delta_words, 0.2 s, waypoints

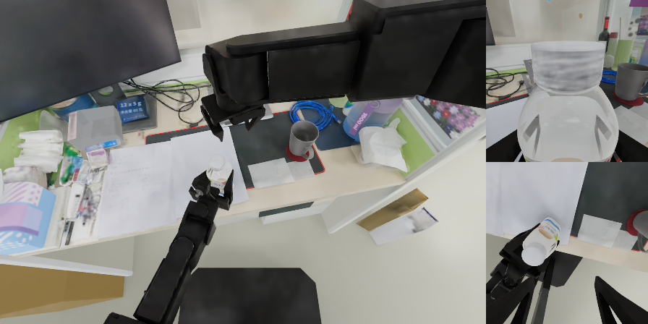R -21 376 299, 0 100 0, 89 0 45, 64. L -60 523 276, 31 -1 95, 95 -1 -31, 55. Base. Camera 629, 0 86 50, 100 0 0

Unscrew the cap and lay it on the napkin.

R left 35 near 25 tipnear 2 ccw 1 tipleft 1 open 2 L near 1 tipaway 0 close 40 B500500500
